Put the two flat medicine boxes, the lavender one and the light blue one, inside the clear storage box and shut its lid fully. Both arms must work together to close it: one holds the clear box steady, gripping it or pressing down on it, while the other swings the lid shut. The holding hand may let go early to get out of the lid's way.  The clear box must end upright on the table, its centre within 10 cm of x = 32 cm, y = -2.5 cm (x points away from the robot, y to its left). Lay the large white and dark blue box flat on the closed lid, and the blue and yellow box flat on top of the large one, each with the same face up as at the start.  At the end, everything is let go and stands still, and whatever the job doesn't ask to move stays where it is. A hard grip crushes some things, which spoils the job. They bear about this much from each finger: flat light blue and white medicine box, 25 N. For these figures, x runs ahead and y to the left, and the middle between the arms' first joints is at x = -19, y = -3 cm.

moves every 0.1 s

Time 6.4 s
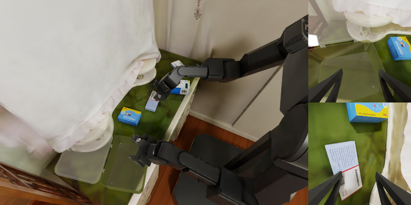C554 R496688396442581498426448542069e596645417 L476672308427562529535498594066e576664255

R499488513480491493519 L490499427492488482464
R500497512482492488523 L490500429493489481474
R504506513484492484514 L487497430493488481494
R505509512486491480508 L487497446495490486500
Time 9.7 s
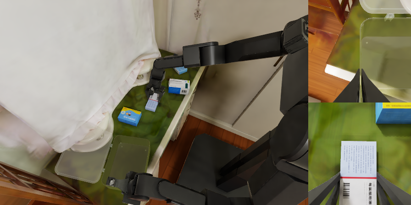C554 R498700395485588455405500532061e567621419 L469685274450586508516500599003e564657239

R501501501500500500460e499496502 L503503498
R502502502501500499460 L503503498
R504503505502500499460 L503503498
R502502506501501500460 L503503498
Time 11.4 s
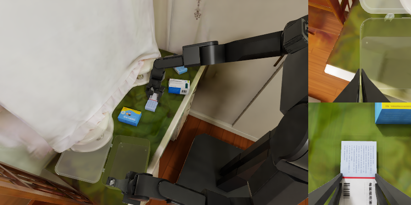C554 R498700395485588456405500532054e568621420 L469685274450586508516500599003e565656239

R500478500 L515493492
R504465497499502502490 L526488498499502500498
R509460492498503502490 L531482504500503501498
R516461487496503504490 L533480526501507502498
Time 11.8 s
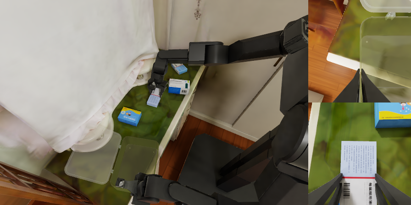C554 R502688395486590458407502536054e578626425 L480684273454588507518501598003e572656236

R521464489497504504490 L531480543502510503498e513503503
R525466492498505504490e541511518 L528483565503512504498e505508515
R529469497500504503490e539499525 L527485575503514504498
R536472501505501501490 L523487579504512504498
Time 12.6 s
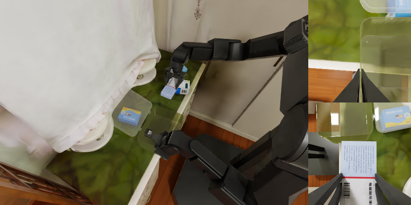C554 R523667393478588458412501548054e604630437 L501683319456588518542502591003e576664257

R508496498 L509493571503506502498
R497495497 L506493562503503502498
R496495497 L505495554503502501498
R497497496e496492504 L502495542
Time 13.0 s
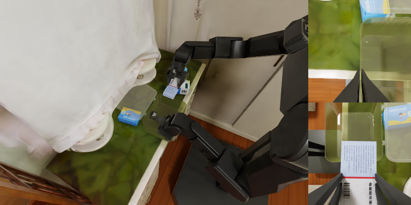C554 R524667393478588458412501547054e605627439 L505684339457588521545501589003e575666272

R497497496e496491505 L499493534e486500523
R499498501 L498493521e487499513
R500499502 L495492513
L495492506
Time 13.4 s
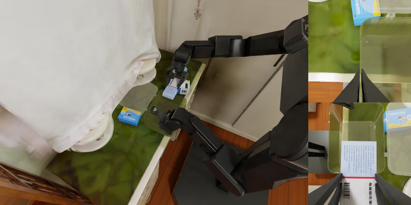C554 R524666392478588458411500546054e604626440 L506684344457588522545500589003e573666276

L495492506
L495492506
L495492506
L495492505
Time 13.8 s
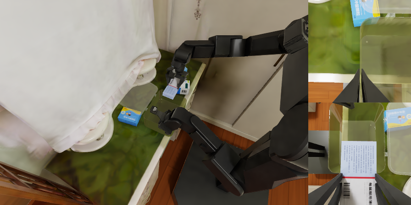C554 R524666392478588459412500547054e604625440 L506684345457588522545500589003e572666276

L496493504
L497494503
L498495503
L499495503
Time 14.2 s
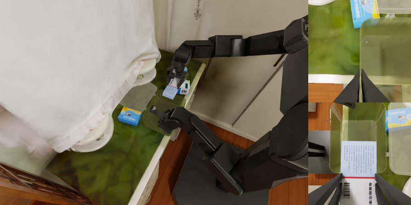C554 R524666392478588459412500547054e604625440 L505683345456587522545500589003e572666276

L499496502
L500497501
L500497501
L500497501
L499497501
L500498501
L500498500
hold
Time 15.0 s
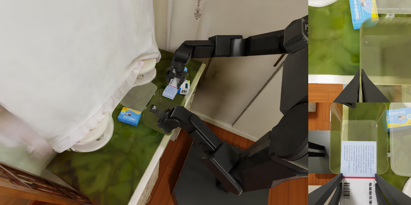C554 R524666392478588459412500547054e604625440 L505683346456587522545500589003e572666277

hold
hold
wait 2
R495504491 L504505503
R489508483 L508509507
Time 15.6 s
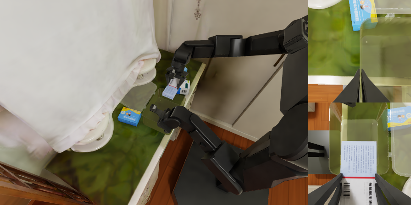C554 R524667393478589460412499548054e603626439 L504682347454586523545500589003e572666277

R481517466 L509515507
R475524449 L508521504498500497498
R483533452496499499490 L506520498497499497498e493499493
R494540466497499498490 L506516497497500497498e491499490
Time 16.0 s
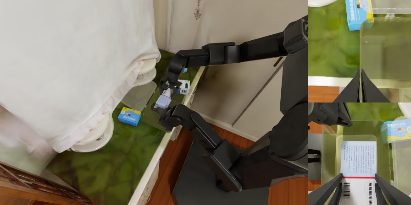C554 R515674379475588460412496547054e595632432 L506684350455586524544498590003e572666279

R505551484499500496490 L505512497497502498498
R506552492499500496490 L499510492497500499498
R504547491498500497490 L499510493497500498498
R502544489498500497490 L499510493497500498498
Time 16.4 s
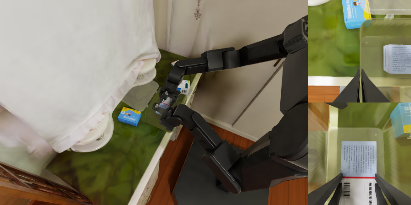C554 R515691380475588460412496547054e596636428 L507684350455586524545498589003e571666277

R503536489498500497490 L499509494e490499491
R504529489498500497490 L499508495e490499491
R503517489 L499508495497501500498
R503510489 L501508496
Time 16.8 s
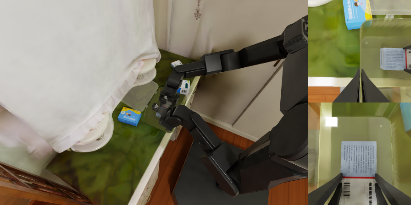C554 R516698380476589460412498548054e595638425 L506685350455586524545499589003e569666276

R502505487 L502508497
R502505487 L502507497
R502505487 L502507497
R502505487 L502507497
R502504490 L502507497
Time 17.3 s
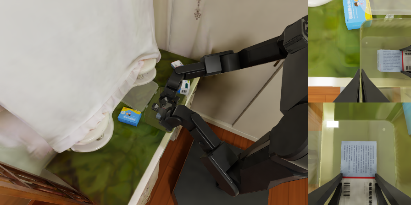C554 R516699377477588459412499547054e594638424 L506685350455586524546499589003e569666276

R501503497 L501506497
R501502500 L501506497
R501502500 L501506497
R501502500 L501507497
R501502500 L501506497
R501502500500500500525 L501506497
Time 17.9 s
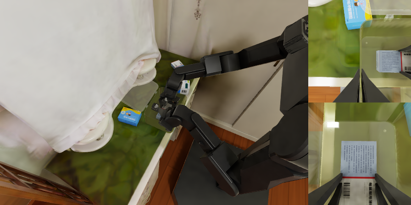C554 R516699377477588458412499547055e594639424 L506685350455586524546499589003e569666276

R501502500500500500525 L501506497
R501502500500501499522 L501506497
R499499499500500500505 L501506497
R498497499 L501506497
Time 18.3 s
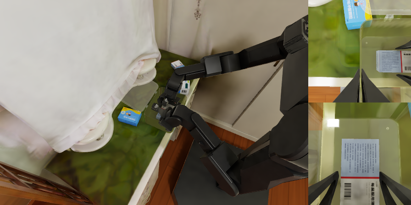C554 R517701377478588459412500547078e595639424 L506685350455586524546499589003e569666276

R498497500 L501506497
R498497500 L501506497
R498484501 L501507497
R499472500 L501506497
R500455507500504502500 L501506497
R499442517500508503500 L501506497
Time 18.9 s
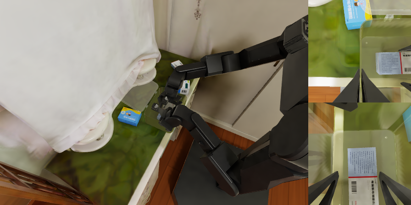C554 R517690374479588458413503549078e597639425 L506685350455586524546499589003e569666276

R506446541502518505500 L501507497
R512455556503527504500 L501506497
R520470557501530502505 L501506497
R522483551501529501505 L501506497
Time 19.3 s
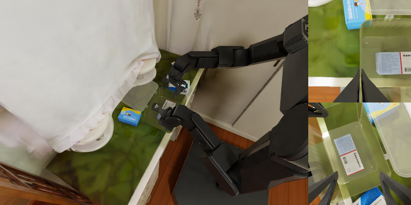C554 R520675393463588471438500578081e611637432 L506685350455586524546499589003e569666276

R520491548501529501508 L501506497
R518493551501530501506 L501506497
R519499553502531500508 L501506497
R519502553502530500506 L501507497
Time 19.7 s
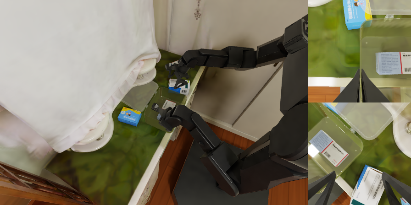C554 R526674411454588489477501597091e625640431 L506685350455586524546499589003e569666276

R520504551501529500509 L501506497
R520505553501530500506 L501506497
R520506554501531500506 L501506497
R520507553502531500500e515501497 L501506497
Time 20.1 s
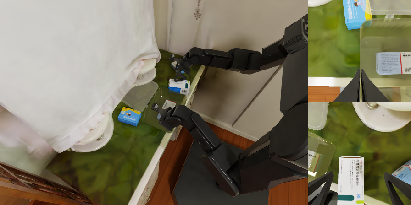C554 R532677430454588509521501598099e632643428 L506685350455586524546499589003e569666276

R518508550501531500500e509503496 L501506497
R518510550501530499500 L501506497
R520513553500531499500 L501506497
R518516548499531500500 L501506497
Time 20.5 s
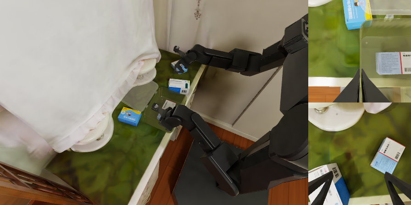C554 R539681450462588528560500580099e633645426 L506685350455586524546499589003e569666276

R518518546499531499500 L501506497
R518517547500531499500 L501506497
R513513541500525500500 L501506497
R507506534500520501500 L501506497
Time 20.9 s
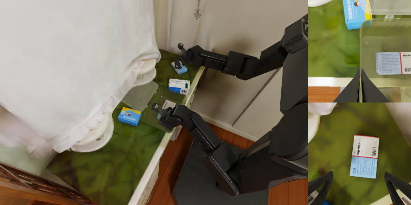C554 R546688464476589539585500552099e630648422 L506685350455586524546499589003e569666276

R504501521500511500500 L501506497
R501499510500504500500 L501506497
R500497505 L501506497
R500497504 L501506497
R499496504 L501506497
R499497504 L501506497
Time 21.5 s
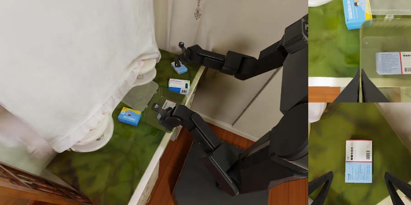C554 R547688468479589540588500547099e627648422 L506685350455586524546499589003e569666276

R499497504 L501506497
R500498502 L501506497
L501506497
L501506497
L501506497
R498511502 L501506497
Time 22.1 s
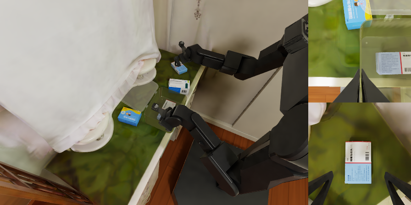C554 R546688469478588542588500547099e627648422 L506685350455586524546499589003e569666276

R496523504500499500500 L501507497
R497530503 L501506497
R500530503 L501506497
R500519503498501500495 L501506497
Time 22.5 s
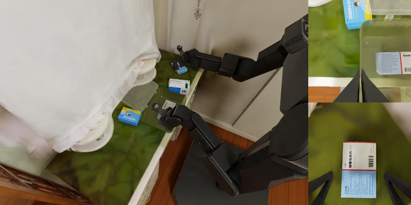C554 R545697470478588542588499548099e625649420 L506685350455586524546499589003e569666276

R501512502499501500495 L501506497
R500507501499500500493 L501506497
R499506500498500500493 L501506497
R499505500499500500493 L501506497
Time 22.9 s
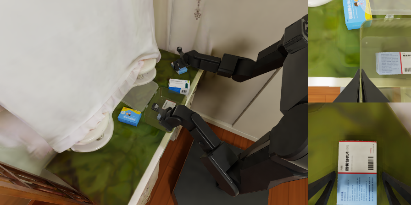C554 R545700471479588542588499547088e624650420 L506685350455586524546499589003e569666276

R498505500499500500495 L501506497
R499504499499500500493 L501506497
R499503499499500501493 L501506497
R499501499499500501493 L501506497
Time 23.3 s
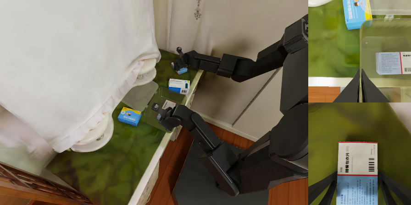C554 R545700472478588542588499547078e623650420 L506685350455586524546499589003e569666276

R500502498499500500493 L501506497
R500502498499500500493 L501506497
R500502498499500500493 L501506497
R500501499499500500493 L501506497
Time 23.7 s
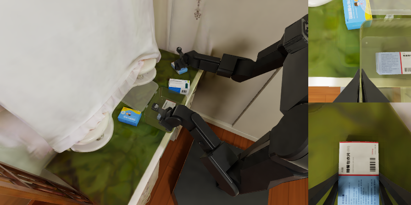C554 R545701471478588542588500547066e623650420 L506685350455586524546499589003e569666276

R500501499500500500494 L501506497
L501507497
L501506497
L501506497
L501506497
L501507497
L501506497
L501506497
L501506497
L501506497
L501506497
L501506497
L501507497
R500500500500500500495 L501506497
